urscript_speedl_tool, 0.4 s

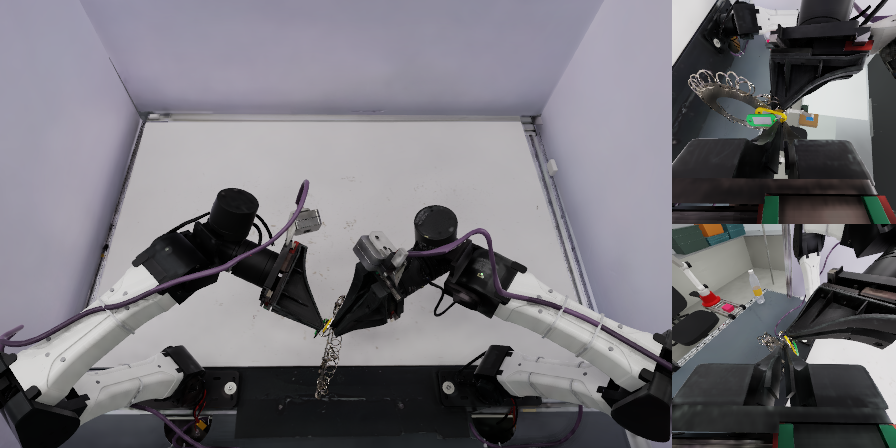R 5 629 207, -86 8 -50, -50 9 86, 2. L -28 621 214, 90 26 -34, 20 -96 -20, 2. Camera 946, 0 86 52, 100 0 0

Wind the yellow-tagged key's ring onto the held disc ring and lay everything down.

speedl(in_tool([0.000, 0.001, 0.001, 0.00, 0.00, 0.00]), a=5) # right
rq_move(255) # right
speedl(in_tool([0.001, -0.001, 0.001, 0.01, -0.01, 0.00]), a=5) # left
rq_move(255) # left
